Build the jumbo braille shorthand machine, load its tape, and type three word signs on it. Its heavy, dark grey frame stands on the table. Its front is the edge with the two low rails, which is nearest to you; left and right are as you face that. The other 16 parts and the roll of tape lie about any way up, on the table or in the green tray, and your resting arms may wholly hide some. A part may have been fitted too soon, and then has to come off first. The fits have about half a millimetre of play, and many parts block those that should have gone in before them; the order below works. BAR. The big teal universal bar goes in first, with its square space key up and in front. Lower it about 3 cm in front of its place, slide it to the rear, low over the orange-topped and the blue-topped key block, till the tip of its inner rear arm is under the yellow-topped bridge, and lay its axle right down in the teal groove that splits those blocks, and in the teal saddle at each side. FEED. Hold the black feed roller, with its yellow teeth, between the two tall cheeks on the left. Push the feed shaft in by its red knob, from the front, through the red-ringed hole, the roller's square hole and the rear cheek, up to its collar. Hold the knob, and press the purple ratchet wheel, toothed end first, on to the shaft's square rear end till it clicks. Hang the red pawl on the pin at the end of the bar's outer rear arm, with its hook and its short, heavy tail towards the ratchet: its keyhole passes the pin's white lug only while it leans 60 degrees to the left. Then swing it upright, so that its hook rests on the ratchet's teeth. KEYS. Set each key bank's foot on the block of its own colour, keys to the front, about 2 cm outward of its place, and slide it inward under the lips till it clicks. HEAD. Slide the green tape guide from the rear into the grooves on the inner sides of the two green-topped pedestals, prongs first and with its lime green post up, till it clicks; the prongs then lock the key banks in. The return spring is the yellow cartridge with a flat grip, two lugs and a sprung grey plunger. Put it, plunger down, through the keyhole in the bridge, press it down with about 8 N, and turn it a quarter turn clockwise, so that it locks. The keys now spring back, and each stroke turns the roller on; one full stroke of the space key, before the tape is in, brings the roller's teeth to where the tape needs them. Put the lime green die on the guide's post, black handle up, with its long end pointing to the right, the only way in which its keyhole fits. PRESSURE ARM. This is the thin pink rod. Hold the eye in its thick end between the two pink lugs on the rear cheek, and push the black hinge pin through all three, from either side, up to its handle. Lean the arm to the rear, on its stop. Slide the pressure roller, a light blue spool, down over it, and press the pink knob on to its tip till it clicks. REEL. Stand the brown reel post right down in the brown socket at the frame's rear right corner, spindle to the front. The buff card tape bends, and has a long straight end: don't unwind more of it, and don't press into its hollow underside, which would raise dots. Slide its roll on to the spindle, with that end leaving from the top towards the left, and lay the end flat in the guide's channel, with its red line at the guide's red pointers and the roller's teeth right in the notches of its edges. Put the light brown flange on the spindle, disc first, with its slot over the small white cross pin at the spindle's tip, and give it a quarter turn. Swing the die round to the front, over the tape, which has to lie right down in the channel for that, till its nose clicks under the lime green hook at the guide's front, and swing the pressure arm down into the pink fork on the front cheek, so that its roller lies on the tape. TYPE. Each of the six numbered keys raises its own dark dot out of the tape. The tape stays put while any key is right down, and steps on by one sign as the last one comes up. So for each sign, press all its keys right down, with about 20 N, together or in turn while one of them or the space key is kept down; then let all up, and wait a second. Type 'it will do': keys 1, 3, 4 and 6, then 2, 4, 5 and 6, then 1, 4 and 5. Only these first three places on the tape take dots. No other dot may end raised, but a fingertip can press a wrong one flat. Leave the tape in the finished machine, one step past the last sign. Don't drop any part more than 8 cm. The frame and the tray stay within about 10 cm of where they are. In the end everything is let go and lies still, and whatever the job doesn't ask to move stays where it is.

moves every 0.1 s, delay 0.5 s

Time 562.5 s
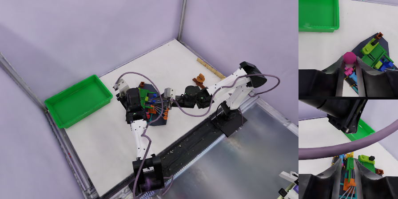C557 R503699377401505510508466594023 L465710391453540578580482557022

R518541575493515467509 L528499491472529552490
R526537574490515468505 L532498490471533558490
R536537571488516470507 L535495490474535560490
R542538568486516471505 L536494489476535561490
R551541562484517472507 L537498489479534560490
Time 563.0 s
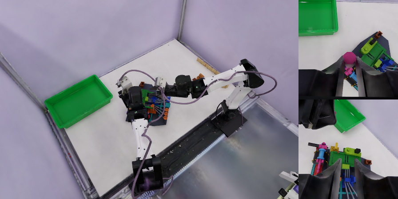C557 R499700394405520523514463592025 L466707392454539580583489554022

R555542558482518473505 L538505489481533559490
R561542551480518474507 L539514492483532558490
R564542546479519476505 L540517495488531556490
R569543540477519478507 L541531497492528548490
R572543535476520479505 L541546497495525541490
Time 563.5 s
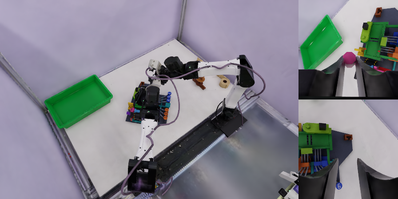C557 R505709427424551540524465590037 L481704392466538586585552511022

R574543528475521481507 L529558495496518531490
R576542523474522482500 L517561492496513524490
R575540516474522484505 L506548491500509517490
R574538512475521486500 L502536491502507512490
R566532505477520489500 L500527491503506510490
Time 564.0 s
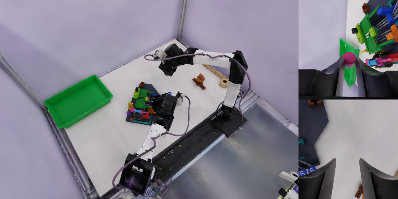C557 R527724453456579543540475588047 L502709391483537591528591468022

R560527500478518490500 L500524490503506509490
R551521495480516492500 L495521491503504507490
R543518491481514494500 L491519492502503506490
R537515488483512495500 L489511495502502504490
R533512487484511496500 L490505498502502503490
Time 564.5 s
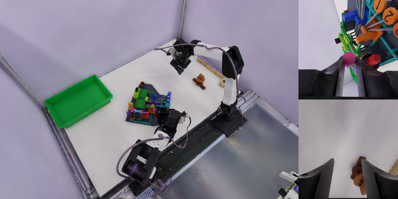C557 R554739467484594529561487578054 L508731387488541590498591458022

R528511487486510497500 L488502500
R524511486487509497500 L488503499
R517511487489506498500 L490505498499502502490
R511512486491504498500 L491506496498503502490
R508510486492502498500 L494505496498503502490
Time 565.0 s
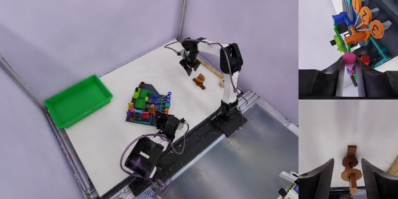C557 R571747470496599513575494566054 L507738385489539592490591460022

R507508486492502498500 L495505495499503502490
R507507485492502498500 L497504495
R507507485492502498500 L497504495
R507506486493502498500 L497503495
R507506486493502498500 L496504495
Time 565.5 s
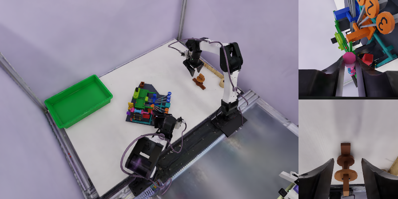C557 R577750471497600508579497561054 L504737386488537592490592461022

R507505487493502498500 L497503495
R506504488494501498500 L498501498
R504502492496500499500
R502500496
hold
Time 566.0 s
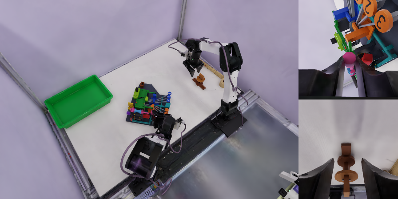C557 R577751470497600507580498560054 L504738386489538592489591461022

hold
hold
R500499502
hold
hold
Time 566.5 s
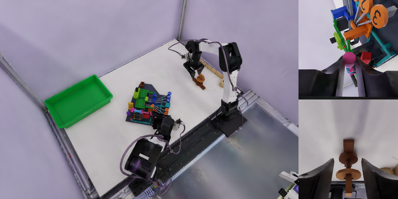C557 R578752467499600500580501560054 L503738385490538592488591461022

hold
hold
hold
hold
L499501499
L498502500
L497502500
L497501500
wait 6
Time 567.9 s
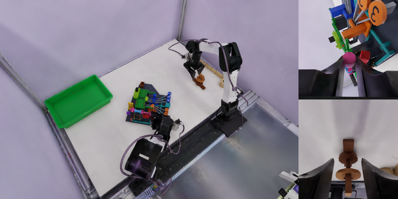C557 R578752467499600500580501560054 L502739385489538592488591461022

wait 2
L500500500
L499500500
L498500500
L497500500
L496500500500499500490
L497500500
L498500501
L498500501
hold
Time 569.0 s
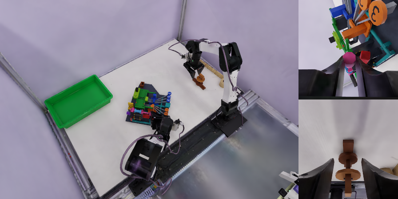C557 R578752467499600501580501560054 L502739385490538592488591461022

L500501499
hold
hold
L499501499499499500490
L499501500
